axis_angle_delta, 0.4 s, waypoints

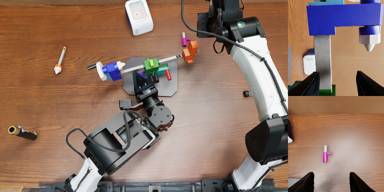R 511 -170 227, 64 1 -77, 1 -100 0, 42. L 363 62 131, 89 46 0, -2 3 100, 43. Camera 49 44 896, 31 -1 -95, -2 -100 0

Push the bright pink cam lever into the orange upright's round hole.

right position: 0.0 0.0 0.0; gripper: 4.2
left position: -0.6 0.7 -2.1; rotation: 0.51 0.49 0.71 2.0; gripper: 4.2
